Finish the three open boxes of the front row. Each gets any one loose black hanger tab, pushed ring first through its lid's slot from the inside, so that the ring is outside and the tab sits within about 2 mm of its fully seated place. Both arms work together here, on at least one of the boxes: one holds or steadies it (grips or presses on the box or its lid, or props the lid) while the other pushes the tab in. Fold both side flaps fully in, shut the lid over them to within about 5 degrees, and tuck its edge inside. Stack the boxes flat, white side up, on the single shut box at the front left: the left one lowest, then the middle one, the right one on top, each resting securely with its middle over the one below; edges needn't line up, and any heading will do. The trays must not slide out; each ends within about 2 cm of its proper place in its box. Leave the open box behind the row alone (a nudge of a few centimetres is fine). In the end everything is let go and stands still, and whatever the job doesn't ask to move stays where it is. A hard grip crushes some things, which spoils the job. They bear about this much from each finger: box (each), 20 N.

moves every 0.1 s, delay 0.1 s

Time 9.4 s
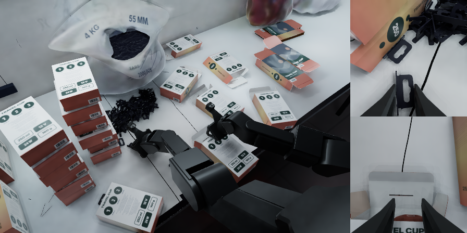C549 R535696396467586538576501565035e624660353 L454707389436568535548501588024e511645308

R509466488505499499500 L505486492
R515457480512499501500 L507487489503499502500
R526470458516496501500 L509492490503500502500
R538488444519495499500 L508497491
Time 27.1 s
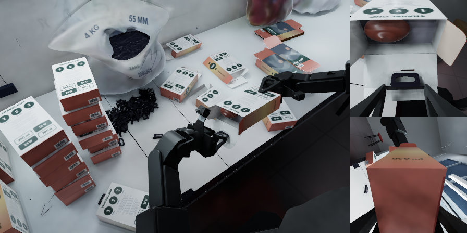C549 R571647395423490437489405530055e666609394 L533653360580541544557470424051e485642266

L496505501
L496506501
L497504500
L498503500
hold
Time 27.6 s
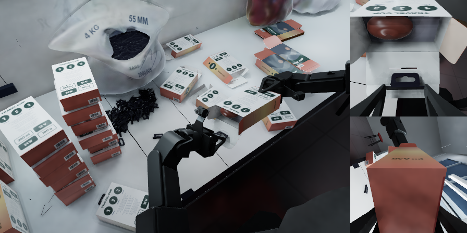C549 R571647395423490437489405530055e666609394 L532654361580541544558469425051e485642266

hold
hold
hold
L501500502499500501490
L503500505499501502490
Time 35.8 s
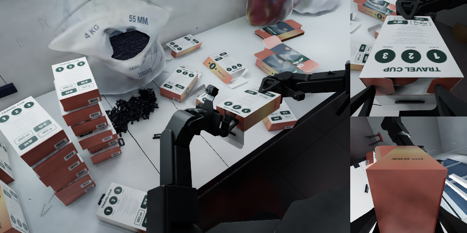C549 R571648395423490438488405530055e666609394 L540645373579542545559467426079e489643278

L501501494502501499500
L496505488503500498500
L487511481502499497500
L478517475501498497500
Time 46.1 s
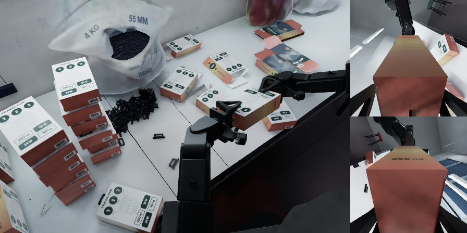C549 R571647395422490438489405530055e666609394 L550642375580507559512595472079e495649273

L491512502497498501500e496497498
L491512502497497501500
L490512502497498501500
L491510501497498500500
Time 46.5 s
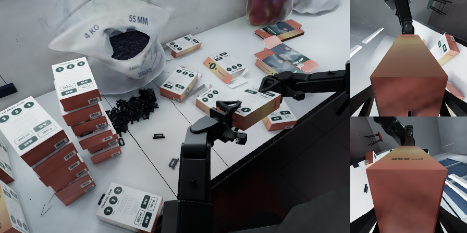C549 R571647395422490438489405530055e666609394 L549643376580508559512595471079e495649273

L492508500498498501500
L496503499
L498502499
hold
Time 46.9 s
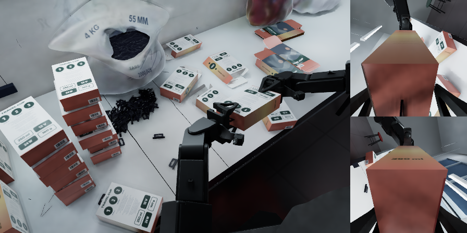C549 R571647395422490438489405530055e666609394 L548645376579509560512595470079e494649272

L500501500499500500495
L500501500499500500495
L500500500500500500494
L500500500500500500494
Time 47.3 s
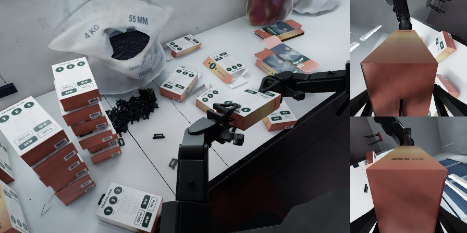C549 R571647395422490438489405530055e666609394 L548645376579510560512595469073e494649272

L500500500500500500494
L500500500500500500494
L500500500500500500494
L500500500500500500494
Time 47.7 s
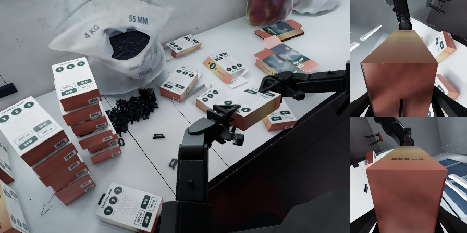C549 R571647395422490438489405530055e666609394 L548645376579510560512595469062e494649272

L500500500500500500494
L500500500500500500494
L500500500500500500494
L500501500500500500494
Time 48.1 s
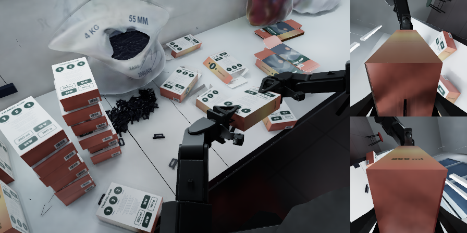C549 R571648395422490438488405530055e666609394 L548645376579509560512595470055e494649272

L500500500500500500494
L500501500500500500495
L500500500500500500495
L500501500500500500507
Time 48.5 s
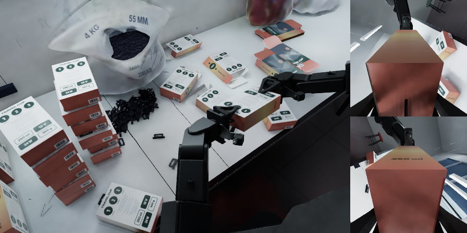C549 R571648395422490438488405530054e666609394 L548645376579509560512595470054e494649272

hold
hold
hold
R500499501500500500516
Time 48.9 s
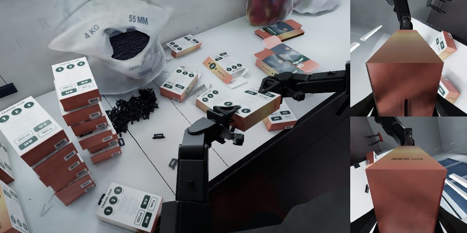C549 R571648395422490438488405530054e666609394 L548645376579509560512595470054e494649272

R500499501500500500516
R499500500500500500510
L502496499
L502496499
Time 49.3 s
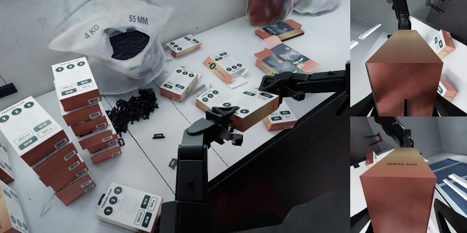C549 R571647395423490438488405530069e666609394 L547646377579510561512594469054e494649270

L502496500
L502497500
L502497499
L502497499
R512502510 L482496483501497501500
R523503520 L462495467501493501500
R529507532500504498500 L456501461500482504500
R532509537499507496500 L464506468500474506500
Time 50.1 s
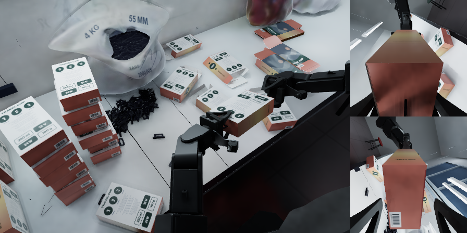C549 R576648398425487435489406531069e667609394 L534647368568514572512595470054e493648259

R521511535492515492500 L486500471502476504500
R507513531486521488500 L493498475503476504500
R499514517484520488500 L490498478503475505500
R496513512484519489500 L490500478502475504500
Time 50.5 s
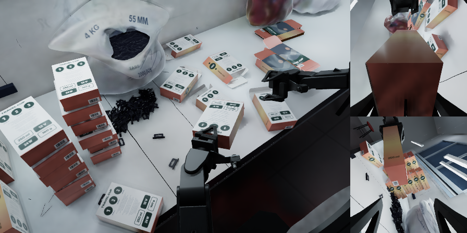C549 R577652411410489459488414549069e670608393 L526650358534518592515596476054e502651239

R494509508483518490500 L493499480503475503500
R493509509483519490500 L495498482504475503500e537509475
R493508508483518490500 L494500482503475503500e537508479
R493509507483518490500 L494503481502476503500
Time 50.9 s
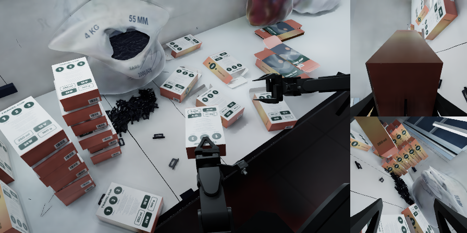C549 R571656416401496489495432573069e672609392 L519652350494516598513598485054e516654227

R492508508484518490500 L494504480502475502500
R493508507484518490500 L493506481502475502500
R492508507484518490500 L491507480502475503500
R490508505483518491500 L489511480501475503500
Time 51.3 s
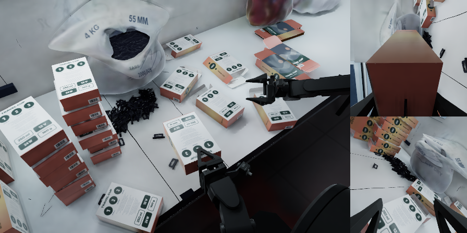C549 R567660422403513518510452587069e673610391 L514653342456510589510599494054e533657222

R488507505483518492500 L487520478500474502500
R483508502483517492500 L483526477498473502500
R481508501483517492500 L479531474498473502500
R482507502483517492500e485520497 L476531473499474503500
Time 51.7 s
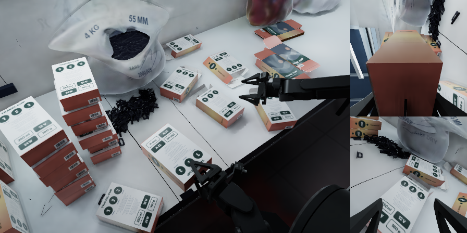C549 R563665427415535540532472591069e670614390 L506657332425503566505600501054e547659223

R483506504484517493500e482520498 L469541468497476502500
R483506506483518494500 L465549465497477501500
R482510505483518492500 L464553466496481501500
R480505510485518492500 L468553472495486501500e492504507
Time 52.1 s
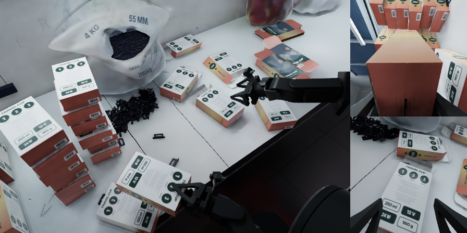C549 R558670430435557550554488583069e660620391 L492671318407499538500600503054e553660225

R478507514484518492500 L478545485497491501500e489505510
R481514519484520491500 L487539494497496500500
R481522525486519491500 L493530498497499499500
R480526527487517492500 L495522498
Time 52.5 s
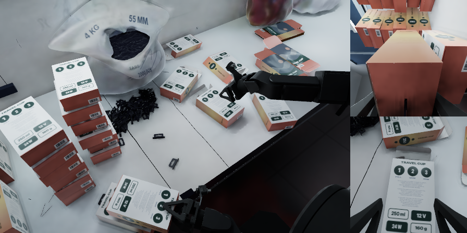C549 R548674435455575548573499569069e643624393 L487685314405500530500600501054e552661227

R488526526491512494500 L496513500
R495523524496507496500 L496510501
R505517516498505497500e490505497 L496506501
R507509509499504498500e498505497 L496504501
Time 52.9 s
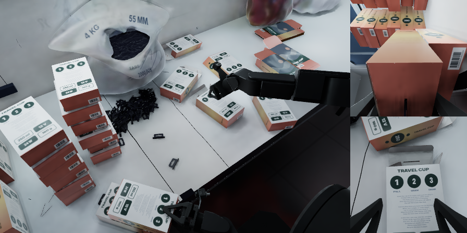C549 R543682443465581546580500560069e630625394 L487688314405500530500600501054e551661228

R504504503 L497503500
R503506499 L497503500
R504506499 L497503500
R505506499 L498503500
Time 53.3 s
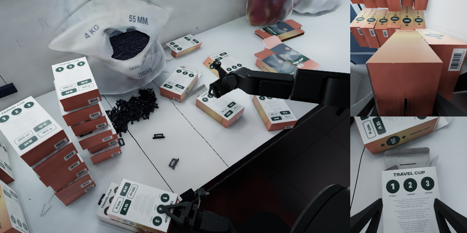C549 R543681443465581547580500560069e629625394 L487688314405500530500600501054e551661229

R504505500 L499503499
R503504500 L500503498
R502501501 L500503498
L500502498
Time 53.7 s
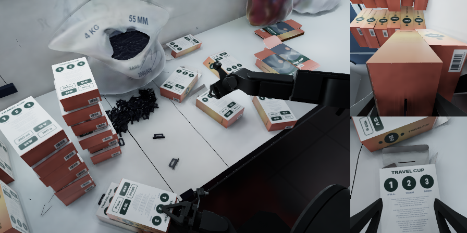C549 R544682443466581547581500559069e629626394 L486688314405500530500600501054e550661229

L500502499
L500502499
L500502499
L500502499
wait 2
R503514500500500500495 L500501499499500500514
R506528499500501500495 L500501499499500500514
R510537494498502499493 L501500499500500500508
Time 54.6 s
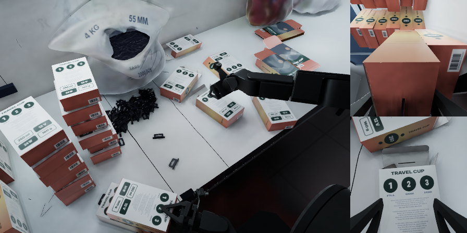C549 R545686444465581548581500559064e629627393 L486689314405500530500600499066e550661229

R508534490498501499493 L502497501
R506527490499500500493 L512497498
R505524490499500500493 L521497496
R509532486498501499493 L533499491
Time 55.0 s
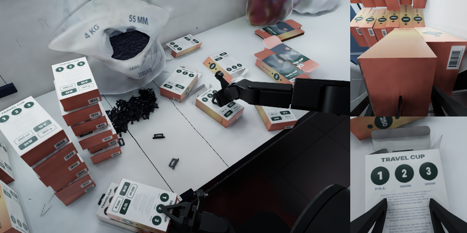C549 R547693443464579550581500558054e630631390 L487689312404499529498600498067e552661228

R511540482497500497500 L542498492
R514547477495500496500 L536497496503500498500
R517555472494500495500 L525497498503500498500
R520554471492500493500 L512492501e501498496
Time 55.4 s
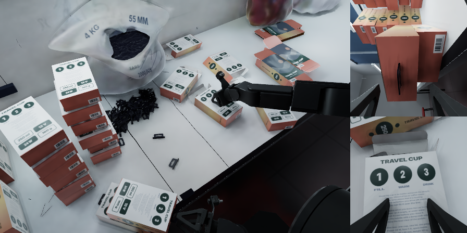C549 R545694444460574554581501558050e630632389 L499690308404500529500600499067e558659224

R521553470491500491500 L507489502e497498495
R500500500500500500500 L500500500500500500500
R500500500500500500500 L500500500500500500500
R501504497 L503501503
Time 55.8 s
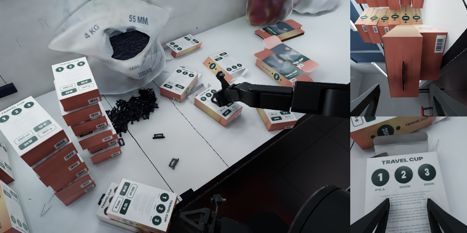C549 R545693444460574554581502558050e630633389 L500689308404500529500600499067e557659224

R502504498 L503499502
R501504497 L502498502
R502504498 L502498502
R493495507500498500495 L502493502
R485486517501497501495 L503488503
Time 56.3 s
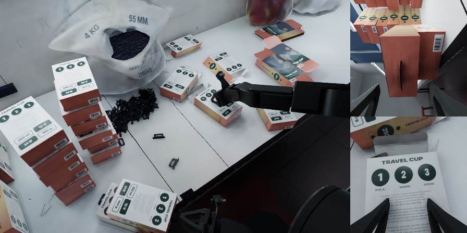C549 R545693444459574553580502560048e628631389 L500690308404501529500600497067e558659224

R475492529504496502493 L503482503503501501500
R465498536507495505493 L504481502504501501500
R468510534506496503493 L504486501
R477518533505497501500 L503488500
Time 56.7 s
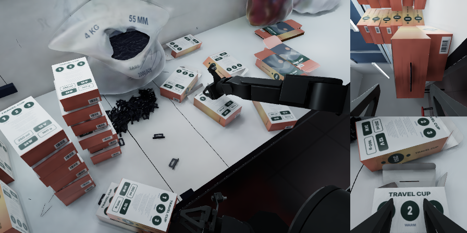C549 R530691455448566554573502568038e616627391 L500685309404500529500600500067e558658223

R499528520503500499500 L503492501
R515536506501504497500 L503494500e495499497
R519534498499503496500 L498496502e491500498
R521536493497502494500 L491495504
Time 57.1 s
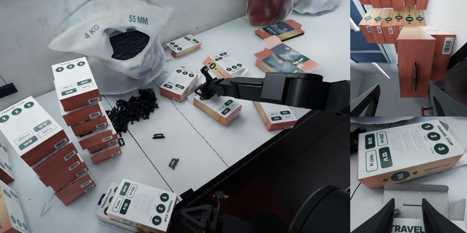C549 R525694460443559557572502569037e603623390 L501684309404501530500600499067e557658223

R534536481489502486500 L485494505
R544537468482502478500 L482493508
R549535456481499481500 L480492508
R549534453481499481500 L480495505
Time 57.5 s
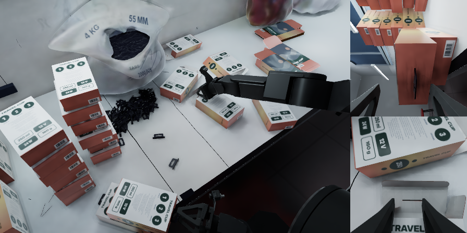C549 R531695454456577547574501568036e610625391 L496684311405501530501600500067e553659223

R546532451487499488500e549528491 L481496505
R546531452493499493500e552531485 L481496506
R545529449494500496500 L480497506
R546528449494499494500 L479498505
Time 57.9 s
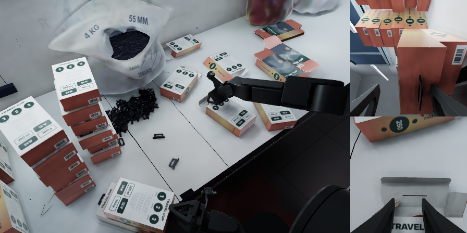C549 R542695441461582541574501567036e626631389 L490683313405500530501600501067e550660225

R545528448494498494500 L481499504
R546526450495499494500 L484499503
R546526450495499495500 L486500503
R545525450495498495500 L486500502
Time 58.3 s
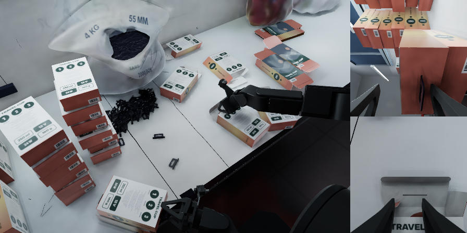C549 R553695427461583541574501568036e641636385 L485683315405500530500600501067e546661227

R542524454495499494500 L486500502
R538524457495499494500e531511481 L486499502
R528524469495499494500e520509485 L489499502
R520523479494500495500 L492499501
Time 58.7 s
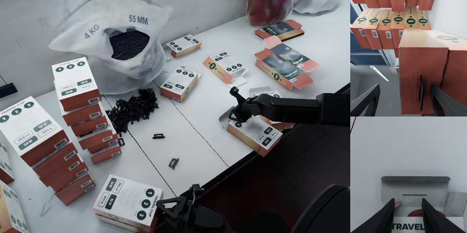C549 R561695417461582541574501568036e650638381 L482683316405500530500600501067e544661228

R515506489495500494500 L494500501
R513490492495500494500 L495500500
R517474487502499496500 L500499499
R520459483510499499500 L506499497
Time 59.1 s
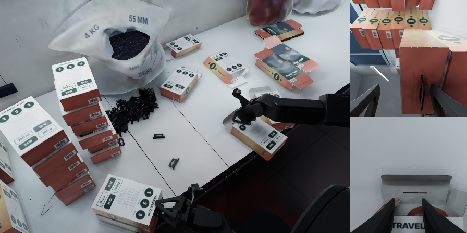C549 R566693415469587539575497566036e655638380 L482683316405500530500600501067e544661228

R528466463516498500500 L514499495
R539484445519498498500 L520499494
R541498434515497496500 L523499493
R538496441514498497500e526512472 L524496497
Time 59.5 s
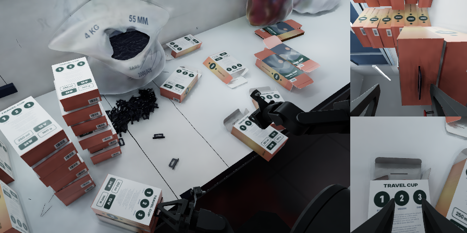C549 R581683400473572564577476560036e664638375 L486683313405499530499600498067e546660226

R529495458511498498500e521510475 L519495499
R525501466506500498500 L515496499
R514499484504499498500 L510496500
R504501493 L507496501
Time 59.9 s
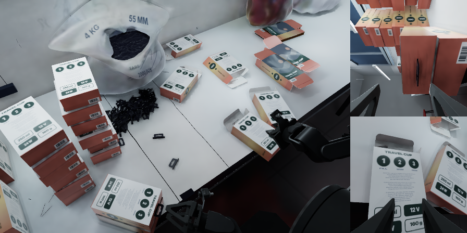C549 R590681387474563574576466555036e670642367 L490683312405500530499600499067e549660225

R502499500 L505496502
R502499500 L505496502
R502499500 L505497501
R502499500 L505497501
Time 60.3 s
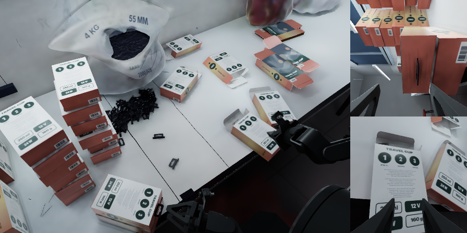C549 R590681387475563573576466556036e671642366 L490683312405499530499600499067e550659224

L504498501
L502498501
hold
hold
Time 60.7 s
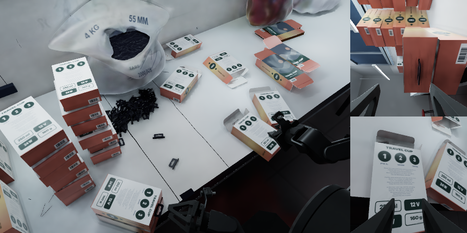C549 R590681387474564573575466556036e671641367 L491682312405499530499600500067e550659224

hold
hold
R505500496508493494540 L510495502505502491506
R509501491515486487540 L519490504510505482506
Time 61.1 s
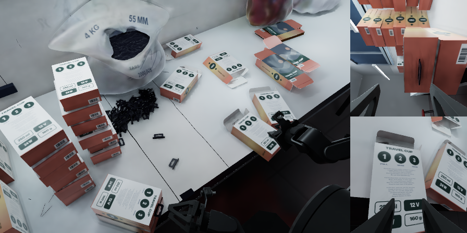C549 R590679386472560575572461557051e672640367 L492683312405505530506600502069e551659223

R516508488515484483529 L520482508514506480500
R517510489515484483510 L512482512515506479500
R519510488516484482500 L505483517515507479500
R518510487516485483500 L504484518515507480500
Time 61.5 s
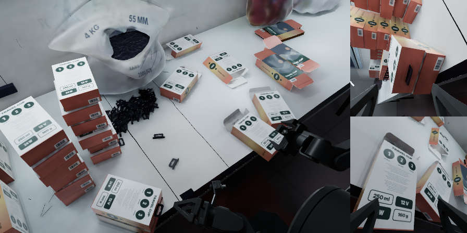C549 R593678382465547581546433559079e676636369 L500680317415531542542589518072e554658221

R518511487515485483500 L498487524513507481500
R518511487515484482500 L492490531512508481500
R518509489517484483500 L479490547513508483500
R518510489517485483500e515490496 L471492556513508484500
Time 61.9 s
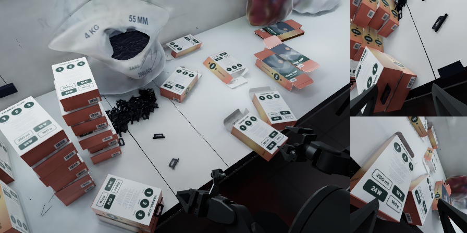C549 R598679377454536581515413547079e681632369 L503680330436550559573564525072e548660226

R518515488517485483500e513494494 L467500561511508485500
R518516488518486485500 L466512559507507484500
R514529495520491493500 L466518559505507483500
R511544495520494500500 L465517560506507483500
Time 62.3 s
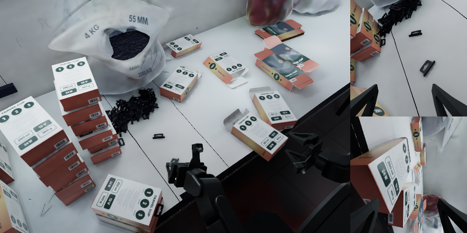C549 R602682374443520579494402520079e682632366 L496680357460553575590537522072e534664245

R505558498517499503500 L465518560506507482500
R499557504515502507500 L465521558505507482500
R491538518511502502500 L468527554504506483500
R488524527504502496500 L470533550503504485500
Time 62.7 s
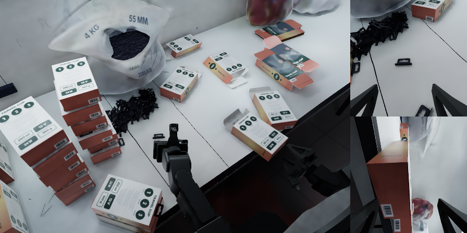C549 R602701373441501580501400502079e675643360 L487683382485549586599511511072e520662266

R484504529 L478543537500502489500
R482500524e489503506 L487548528497500492500
R488504511e493504499 L494543516496500495500
R491504507 L499536510496500496500
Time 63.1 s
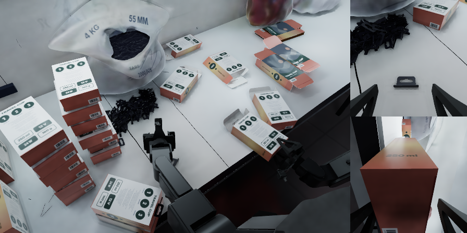C549 R597700384440499580501400500079e670645362 L481696395492548587600501509072e511657281

R493503503 L497519505
R495502501 L496507502
R496502500 L496500502
R496503499 L496499502
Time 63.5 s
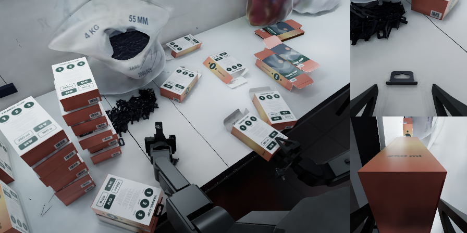C549 R596700385441500580500400500079e670645362 L482701396493550586600499509072e510656284

R496502499 L496499503
R496502499 L496499503
R496501499 L497499502
R498501500
hold
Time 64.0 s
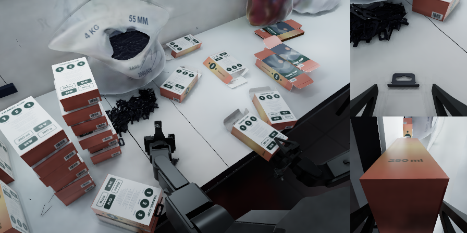C549 R595701384441500581501400500079e669646362 L481701396492550586600499509072e510655285

hold
hold
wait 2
L499505503
L498511505
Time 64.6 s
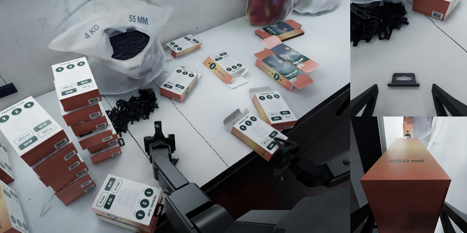C549 R595701385441500581501400500079e669646362 L481701397492549587600499510072e509655286

L500514506
L502515505
L503513503
L502511502
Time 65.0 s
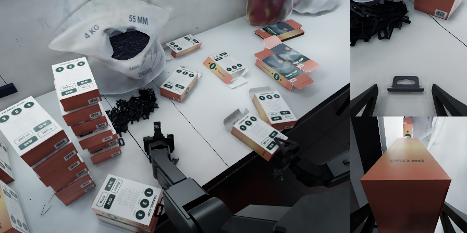C549 R595701385441500581501400500079e669646362 L480705399492549587600499510072e508653290

L501507501
L501503501
L502501500
L502501500
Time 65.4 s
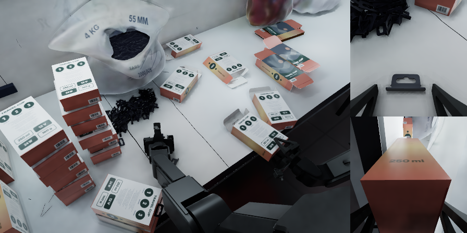C549 R595701385441500581501400500079e669646362 L480707399492550586599499510072e507652291

L502500501
L502500500
hold
hold
hold
